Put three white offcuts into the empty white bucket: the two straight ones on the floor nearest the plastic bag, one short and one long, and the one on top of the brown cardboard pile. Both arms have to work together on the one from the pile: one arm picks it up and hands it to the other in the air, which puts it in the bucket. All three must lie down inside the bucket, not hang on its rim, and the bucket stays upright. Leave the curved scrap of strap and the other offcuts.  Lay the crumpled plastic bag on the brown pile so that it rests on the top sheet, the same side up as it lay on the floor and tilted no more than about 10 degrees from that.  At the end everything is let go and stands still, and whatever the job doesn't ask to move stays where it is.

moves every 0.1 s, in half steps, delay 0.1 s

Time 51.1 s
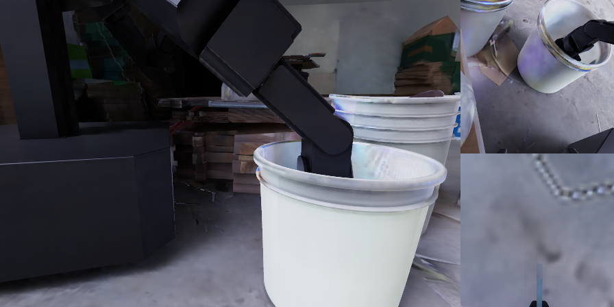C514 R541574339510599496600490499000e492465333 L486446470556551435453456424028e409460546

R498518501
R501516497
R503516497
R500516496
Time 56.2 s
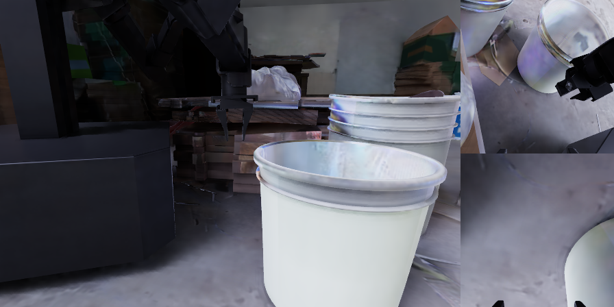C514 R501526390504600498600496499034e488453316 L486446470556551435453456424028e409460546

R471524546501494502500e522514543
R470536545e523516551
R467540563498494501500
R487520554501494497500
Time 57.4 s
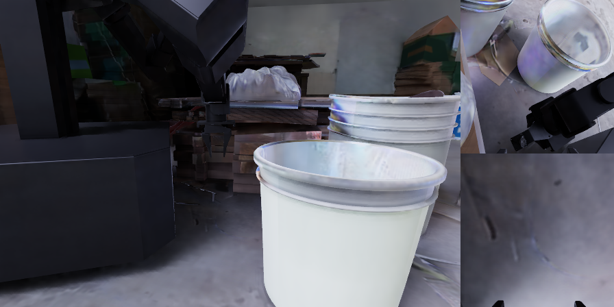C514 R488545417501600500600499502034e494467343 L486446470556551435453456424028e409460546

R495544533e504514553
R503550536
R506558552
R495542542
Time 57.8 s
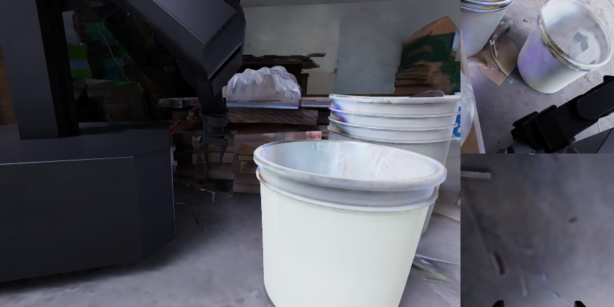C514 R487554426501600500600499502034e494472353 L486446470556551435453456424028e409460546

R492548530498498501500
R501554530
R502556534
R493546538
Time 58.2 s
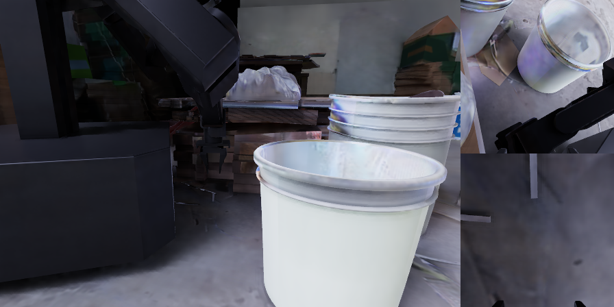C514 R485562432500600501600500502034e492476362 L486446470556551435453456424028e409460546

R499528518
R504524509
R504524514
R499526518
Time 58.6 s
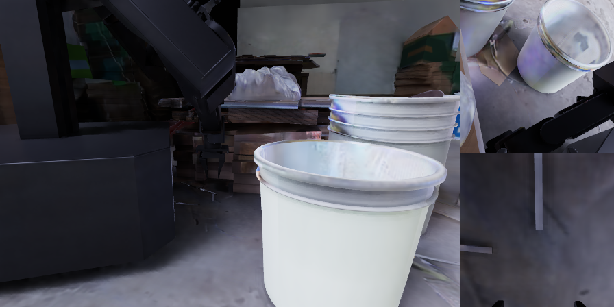C514 R486567435500600500600500502034e490478368 L486446470556551435453456424028e409460546

R496522520
R497518512
R501518508
R501518511
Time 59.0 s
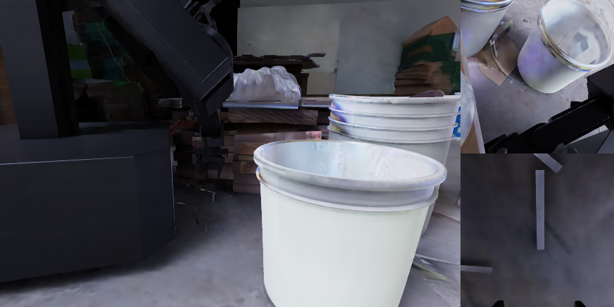C514 R485570438500600500600500502034e489480371 L486446470556551435453456424028e409460546

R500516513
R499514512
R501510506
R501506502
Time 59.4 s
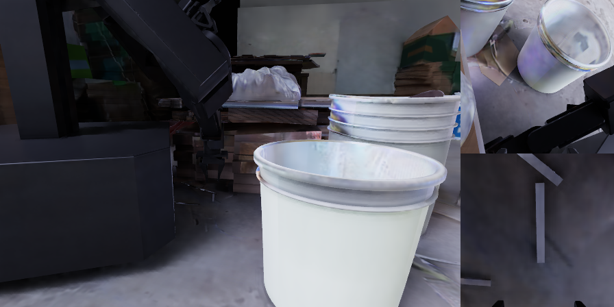C514 R485571439500600500600500502034e489480374 L486446470556551435453456424028e409460546

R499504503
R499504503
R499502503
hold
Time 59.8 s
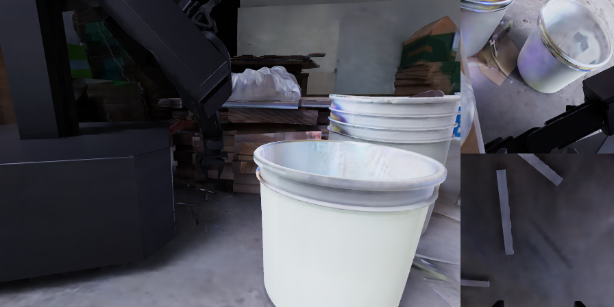C514 R485572440500600500600500503034e488481374 L486446470556551435453456424028e409460546

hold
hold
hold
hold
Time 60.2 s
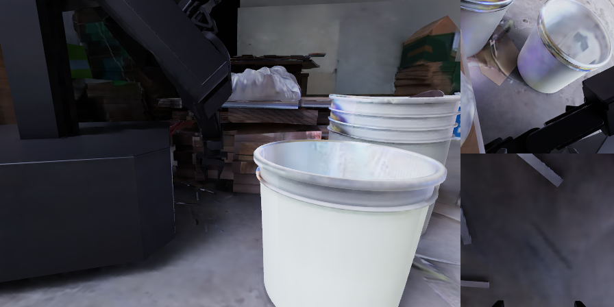C514 R485572439501600500600499503034e488481375 L486446470556551435453456424028e409460546

R486510513500486500500
R469520523500474500500
R457526535498468501500
R455526536498468501500
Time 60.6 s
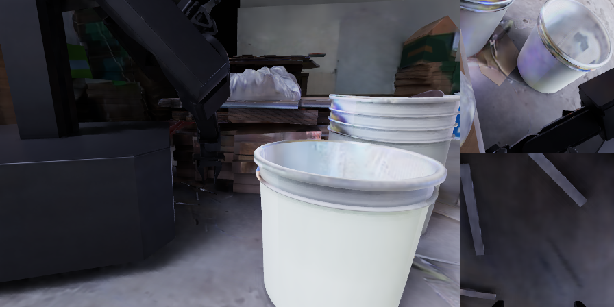C514 R479575444500600500598500519034e487481380 L486446470556551435453456424028e409460546

R473522519497480499500
R486528504497490499500
R498536496499494498500
R499538494
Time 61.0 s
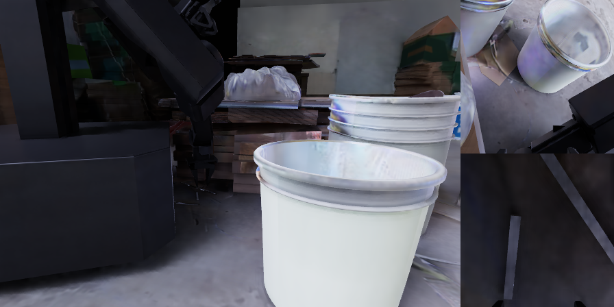C514 R475580447501600500595499531034e484482388 L486446470556551435453456424028e409460546

R494528501498498501500
R496522502
R504518498
R504514494
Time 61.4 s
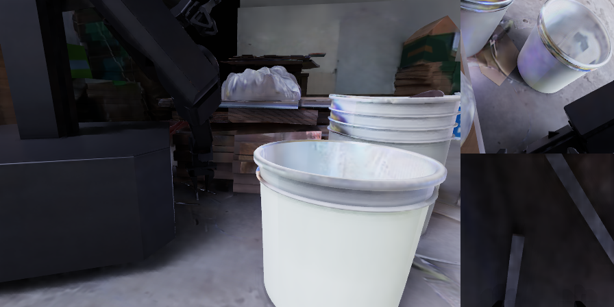C514 R474585448500600500595500532034e482484391 L486446470556551435453456424028e409460546

R500512496e488512499
R499510498e488512499
R496510502
R502508504
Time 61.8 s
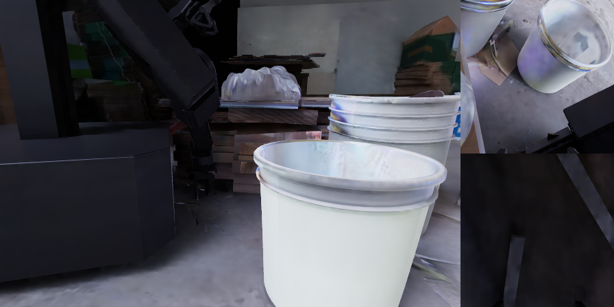C514 R474587447500600499595500533034e480485391 L486446470556551435453456424028e409460546

R504506505
R503508503
R502508499
R503506501
